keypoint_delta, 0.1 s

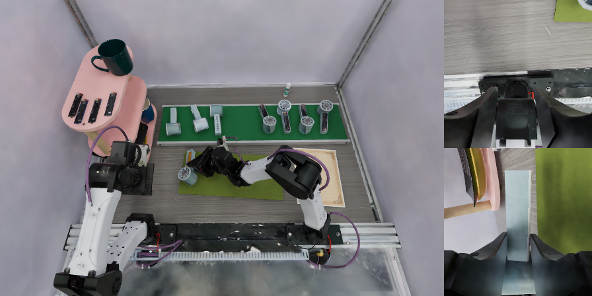R -136 901 433, -74 44 50, 44 89 -12, 27. L -282 780 283, 2 94 34, 100 0 -5, 46. Camera 966, -2 87 49, 100 2 0

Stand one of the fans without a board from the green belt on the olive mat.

R502530494502507497487481499 L500500500505500499496500500
